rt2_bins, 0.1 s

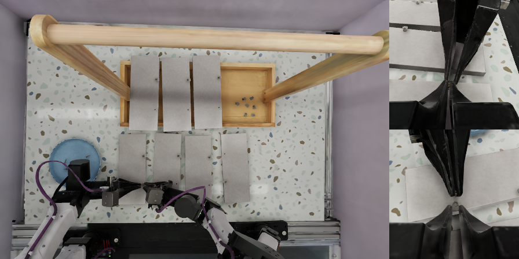R 186 107 35, 24 94 -26, 97 -25 -1, 9. L 193 136 54, -1 -98 -18, -100 -1 9, 4. Camera 378 -20 900, 1 -6 -100, -2 -100 5

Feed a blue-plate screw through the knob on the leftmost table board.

0 128 128 128 128 128 128 244 128 127 128 128 128 128 255
